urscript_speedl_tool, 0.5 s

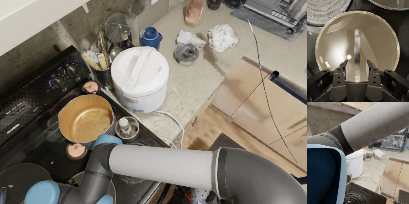R -262 790 12, 0 100 0, -39 0 92, 35. Camera 874, 0 88 47, 100 0 0

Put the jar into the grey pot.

speedl(in_tool([-0.101, 0.095, -0.143, 0.00, 0.00, 0.20]), a=5)
rq_move(118)
